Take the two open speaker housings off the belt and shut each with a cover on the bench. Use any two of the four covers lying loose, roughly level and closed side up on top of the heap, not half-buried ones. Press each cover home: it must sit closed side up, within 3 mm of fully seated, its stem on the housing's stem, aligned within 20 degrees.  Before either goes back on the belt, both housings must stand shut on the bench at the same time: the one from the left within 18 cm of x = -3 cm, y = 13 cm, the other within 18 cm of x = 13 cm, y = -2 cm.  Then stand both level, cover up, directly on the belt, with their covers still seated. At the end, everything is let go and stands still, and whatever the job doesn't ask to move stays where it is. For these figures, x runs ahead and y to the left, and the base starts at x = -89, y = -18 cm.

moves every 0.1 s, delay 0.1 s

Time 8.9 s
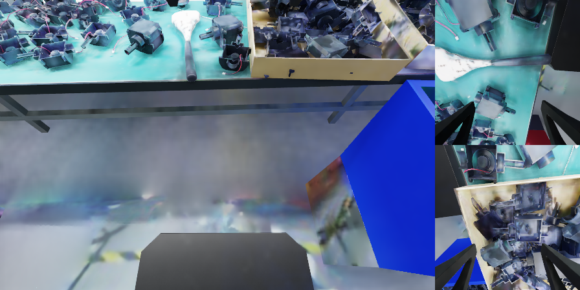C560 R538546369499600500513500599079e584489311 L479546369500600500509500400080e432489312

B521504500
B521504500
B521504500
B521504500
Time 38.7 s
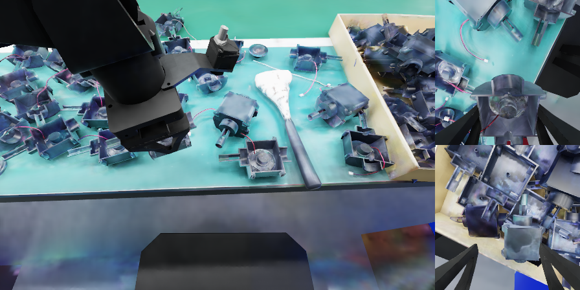C560 R612555291490597520589500545075e648513209 L483557291507600505536503407058e411475292

R511498502502504501500e498491494 L504503493
R511500499499503500500 L503503493
R510497501501503500500 L503503493
R509497502501503501500 L503503493498500499490
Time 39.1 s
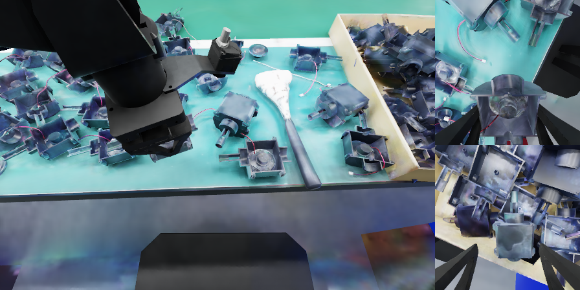C560 R615555292490597522591500541075e647511207 L484557290507600505536503407058e411475292

R507498500 L503504494
R504498501 L501504494
R501498500e499495498 L501503496
R501498500e499495498 L501503496
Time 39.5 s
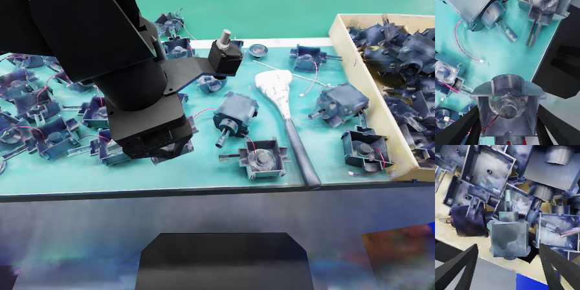C560 R617555292490597522592500539075e647511207 L484557290508600505537502407058e412475292

L501503497
R500497501 L501503497
R500498501 L501502498
R500497501 L501500499
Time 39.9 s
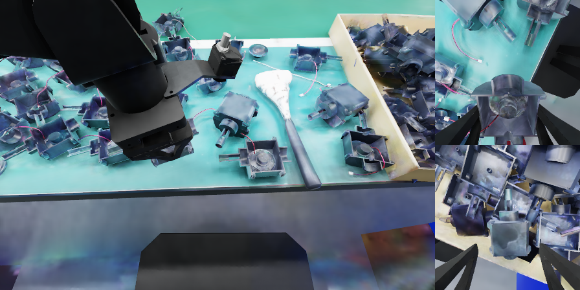C560 R617555292490597522592501539075e647510207 L484558289508600504537501407058e412476293

L501500499
hold
hold
hold
hold
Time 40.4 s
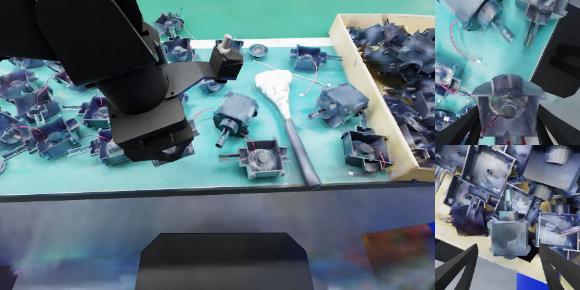C560 R617555292490597522592500539075e647510206 L485558289508600504536501407058e412476293

hold
R500504501500498500500 L501506499
R500507502501496500500 L502513499
R501515501 L501522498
R502520499 L500524498
R502518497497499499500 L498519498
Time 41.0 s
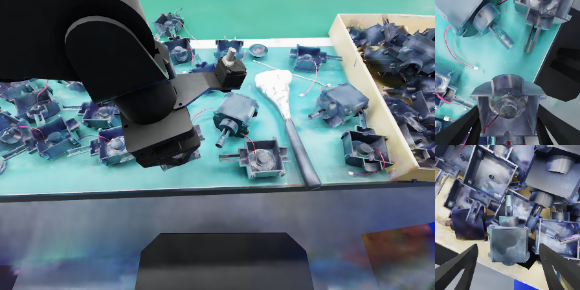C560 R617557294488596525591500542075e647510207 L486563289509599505536501407058e414479296

R502514498e500491504 L499515499
R502512499e500490504 L498514501
R502510498 L498514499
R501506501 L498510500e501514507
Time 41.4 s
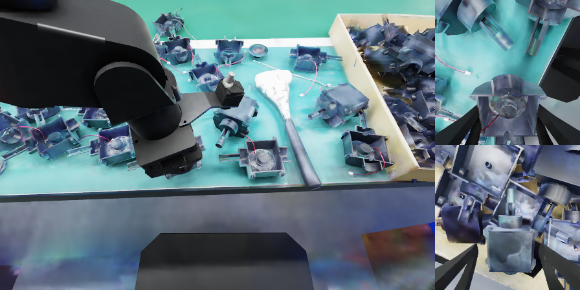C560 R617563292488597522591502542075e647508207 L486569289509600504536500407058e417483300

R501505501 L499508500e499514506
R500507500 L499508499
R500507500 L499505502
R500508499 L499505502
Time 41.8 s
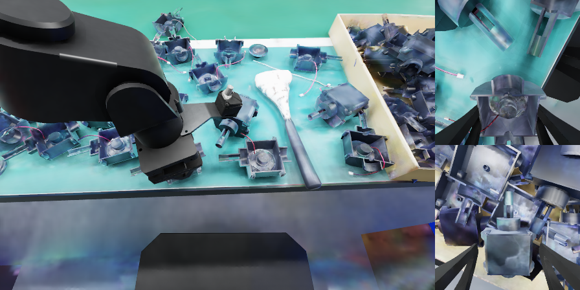C560 R617563293488596524591501542075e647508207 L486572288508600503536500407058e417488302

R500508499 L499505502
R500508499 L499506502e498512503
R500507499 L499504502e498511503
R500505499 L499503500
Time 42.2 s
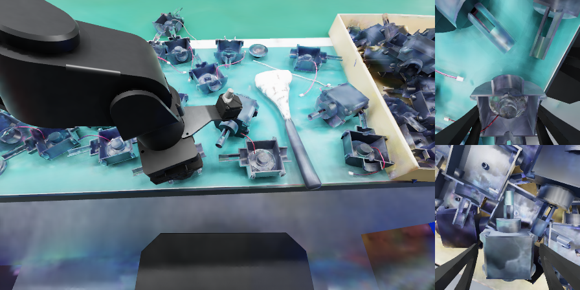C560 R617565293488596524591501542075e647508208 L486574288508600504535501406058e417490303

R500504500 L499501502
R500504500 L498501501
R500504500 L498501501
R501504499 L498501501
R500503499 L499501501
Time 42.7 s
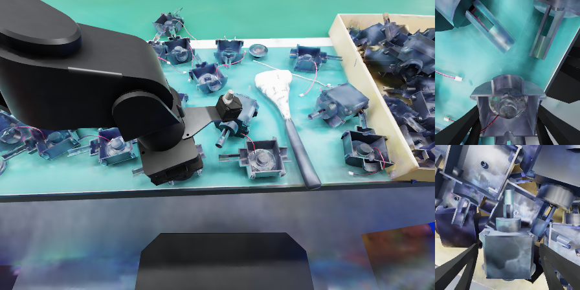C560 R617565293489597524591500542075e647507208 L486574288508600504536501407058e417491303

R500503499
R500503500
R500502500
R500502499
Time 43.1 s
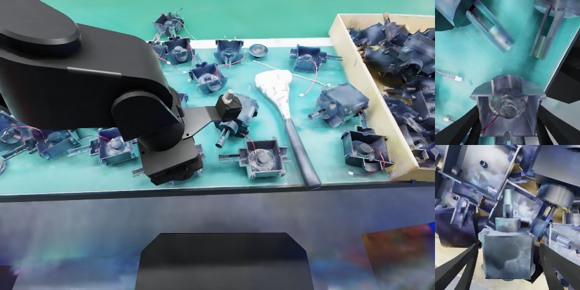C560 R618566293489597523591500542075e647507208 L486574288508600504536501407058e417491303

R499497502
R499497502
R499497502
R499497502501500500477 L500500500501500500519
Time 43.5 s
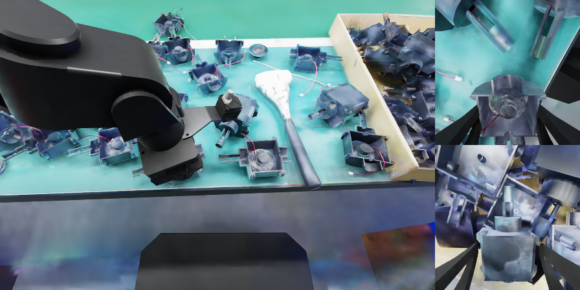C560 R618567292489597522591501542075e647507208 L486574288508600504536501407058e417491303

R499498501501500500477 L500500500501500500519
R499498500500500500487 L500500500500500500518
R499499500500500500493
R498499501501500500493 L499499501
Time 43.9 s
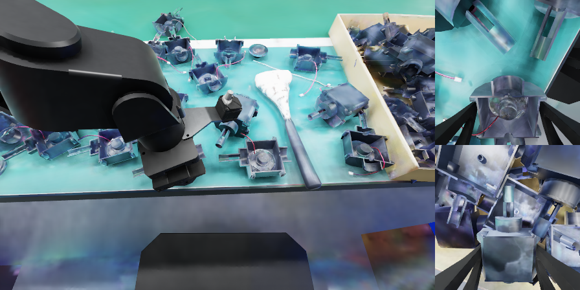C560 R618567293489597522591501542059e647507208 L486575288508600504536501407075e417491303

R499499500500500500493
L500498501
R499497500500500500504 L500496502
R499495500 L500494501
R499495500500501500490 L500490501
R499496501501503500490 L500487502
R497496501501506501504 L501483504
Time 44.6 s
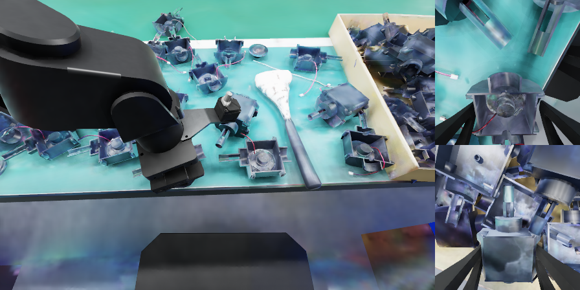C560 R619566293490597522591500540059e647507208 L486574288507600502536500407075e417491303

R496496499501508501500 L501482503
R495496499501506501500 L501480502
R495495498501504501500 L501479502
R496493498 L500477502
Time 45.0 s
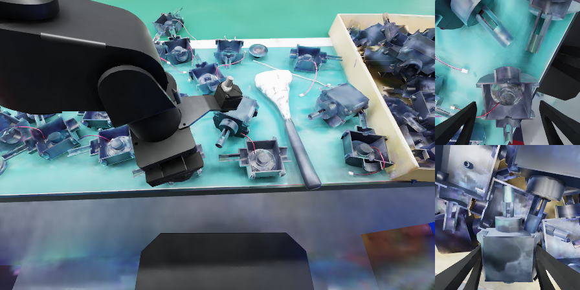C560 R619566293493597523595500531059e647507208 L486568288507600502537500407075e415487300

R497491499e499495498 L499476503
R497489500501500501490e499494498 L494476507e482490484
R499492496 L490478510502500500500e478491481
R498489497 L485484513
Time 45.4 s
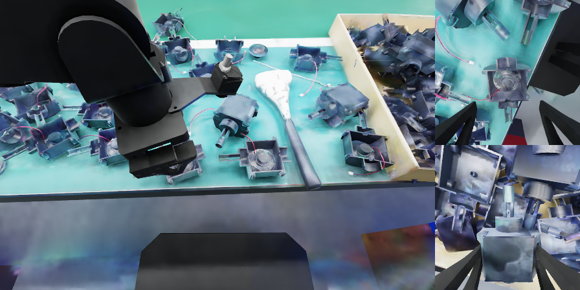C560 R618562294493597525595499530059e647506208 L484561288507600501534499406075e410483296

R498485498 L484487517
R495479499 L481490519502498500500
R492473501 L480491520
R478475503502494500490 L481492519501497501500
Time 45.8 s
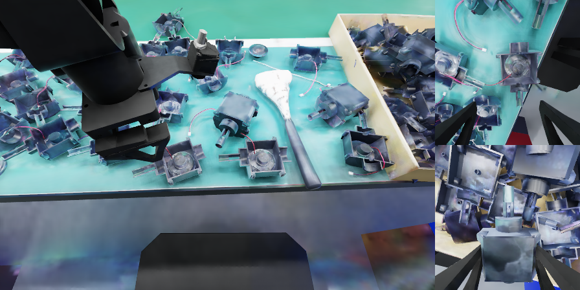C560 R618556292493597522596501529059e647506207 L477557291507600502532499405075e401482288

R465482502501489500490e502495515 L481493518501497501500e487490480
R469491500500490500490e502493513 L488493514e494486485
R470500496499490500490 L488493514502497501500
R466502495498489501490 L487495511
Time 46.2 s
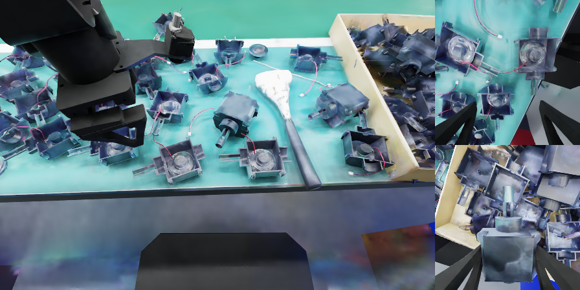C560 R608549294491597524592499538059e648506212 L471555295505600502533500406075e396481282

R460501496498486500490 L486494513
R459501497499485500490 L485493515
R460501496500485500490 L485493515501498501500
R464501495499487500490 L485494514e493495488
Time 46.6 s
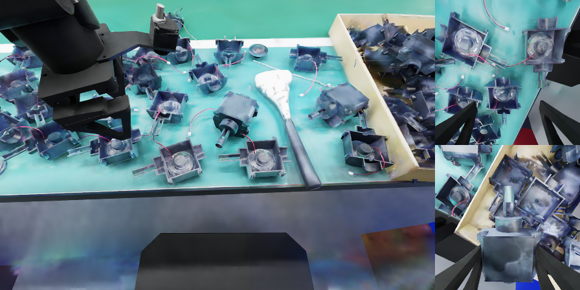C560 R595550294487597521585500553059e649506221 L466555298505600501533499405075e392481278

R463501495499485500490 L485493516
R461501495499482501490 L482492516
R471501495499487501490 L486494514502497500500
R472502496499487500490 L485494514
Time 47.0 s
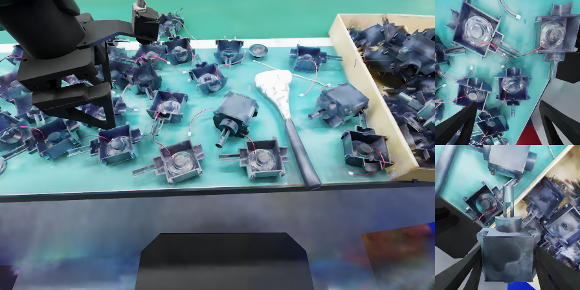C560 R581551293484597517573501568059e649507233 L461553301504600500533499406075e389481274

R468503495499484500490 L483493514501500501500
R472502496499486500490 L485493514
R473503495499486500490 L485493515502497500500
R469504495499484500490 L483492514
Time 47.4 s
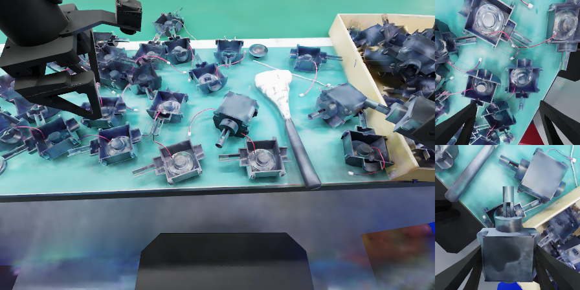C560 R571551293481597514560500580059e647507245 L456552304503600500532499405075e386482270

R473503495499487500490 L485493513502497500500
R473504494499487500490 L485493514502497501500
R470505495499485499490 L483493513
R473505495498486499490e486490534 L486493513
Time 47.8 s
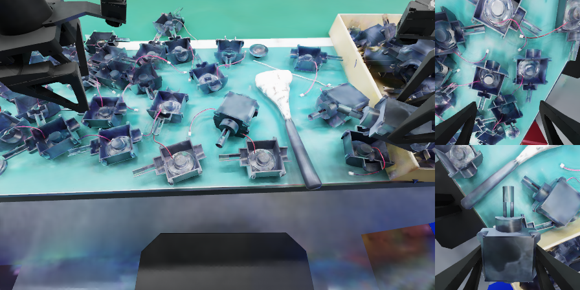C560 R560552292478597510545501589059e644508257 L451551307502600499532499405075e385483268

R473505495499487499490e484487533 L487494512
R474503498500488499490 L486494511501499501500
R470505496499486500490 L486494512
R470507497499487499490 L488493512
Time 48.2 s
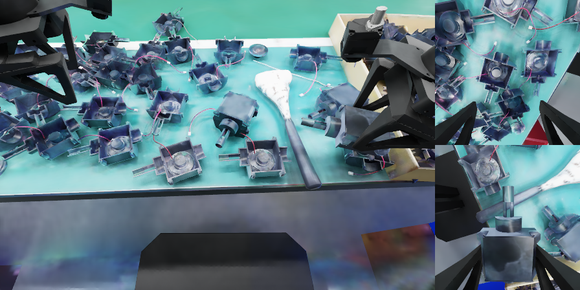C560 R548554291478597504527502596059e636505272 L446550310502600499532499405075e383484266

R470507499499488499490e471485537 L488494510
R468508499498488500490e468482537 L488494509
R477504503500491498490 L489494509
R481504504500493499490 L491494508501498501500e501494497
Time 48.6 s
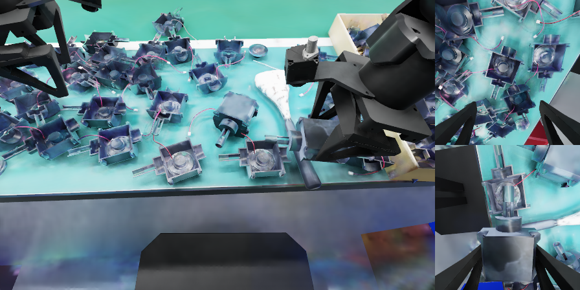C560 R536557289477597499509503600059e625502286 L443550312502600499532499405075e382484265

R484504503500494499490 L492495508e501494498
R487504503500496499490e482486513 L494495506
R491503503e486482508 L496495505
R495501504500498498490 L496495505
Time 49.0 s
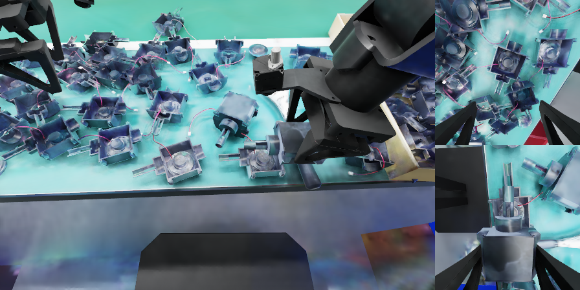C560 R529559289478597497500503600059e618500293 L441549314501600499533499406075e382484264

R493500504 L496495506
R493502504500499500490 L496495506
R493502502499498500490e490489505 L495495505
R494502502499498500490e489488505 L495496505
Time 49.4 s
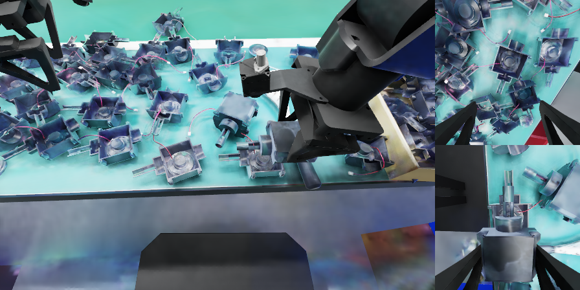C560 R526559289477597496496503600059e614497296 L440549314501600499533499406075e382484264

R497500505 L496496504
R498500504 L496496504
R500500503 L497496503
R500500503 L497496503
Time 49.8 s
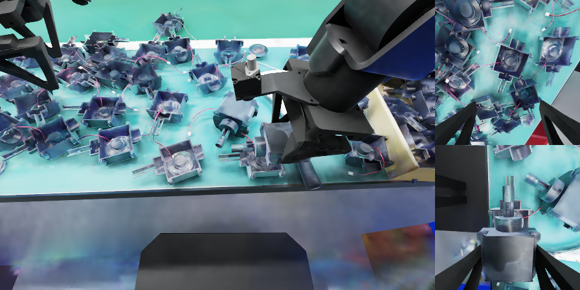C560 R525560289478597496494503600059e612495297 L439549315501600499533499406075e382484264

R501500503 L497496503
R501500503 L497496503
R500499502 L498497503
R500499501 L499498501
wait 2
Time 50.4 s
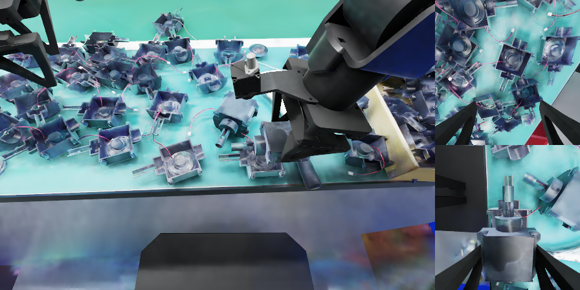C560 R525560290478597496494503600059e611495297 L439548315501600500534500406075e382483264

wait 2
R496502500
R492504500501499500490
R491505499
R496504499
R497505500501499501490
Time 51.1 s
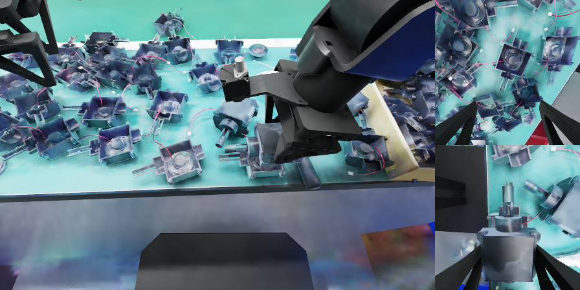C560 R522560289478598496493502600059e609494299 L439548315501600500534500406075e382483264

R496506500
R496508498e493500505
R495510497e492501506
R498507499
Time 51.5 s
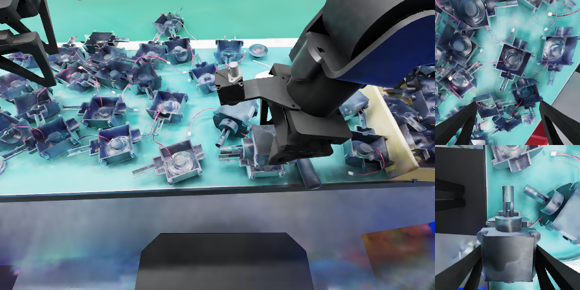C560 R521562289477597497493502600059e607494300 L439548315501600500534500406075e382483264

R499503500
hold
hold
hold
R500503501
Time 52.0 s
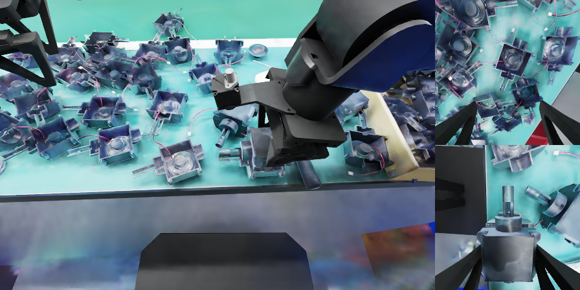C560 R520563289477597497493502600059e606494301 L439548315501600500534500406075e382483264

R500505501
R500507500
R500508500
R500507499
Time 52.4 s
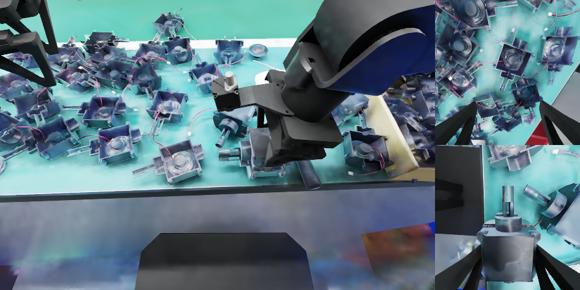C560 R520564290477597497493501600059e606495301 L439548315501600500534500406075e382483264

R500507499
R500507499
R500507499
R499507499
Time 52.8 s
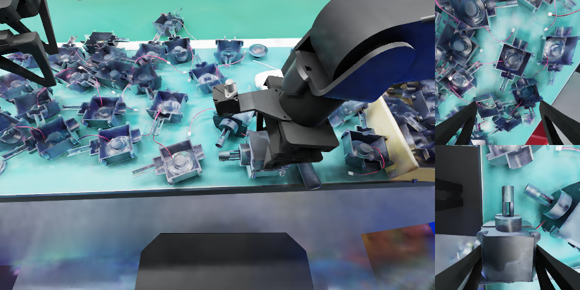C560 R520566290477597497492501600059e606497302 L439548315501600500534500406075e382483264

R500508499
R499505499
R499504499
R499500499
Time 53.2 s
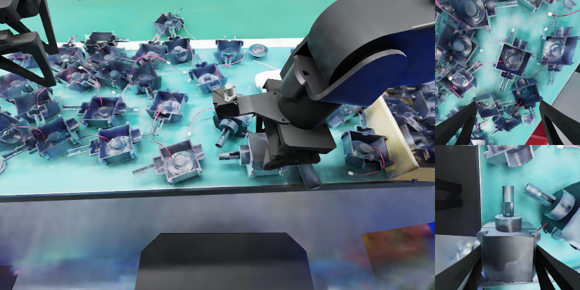C560 R520567290477597497493501600059e605497302 L439548315501600500534500406075e382483264

R499495499
R499491499
R499488499
R499490500
R499492501
R499496500
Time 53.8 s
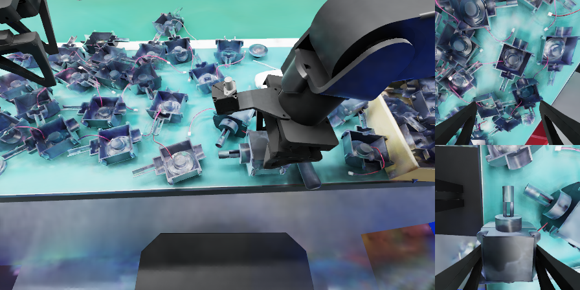C560 R520566290477597496493502600059e606496302 L439548315501600500534500406075e382483264

R500496500
R500496500
R499496500
R500496500
R500498499
hold
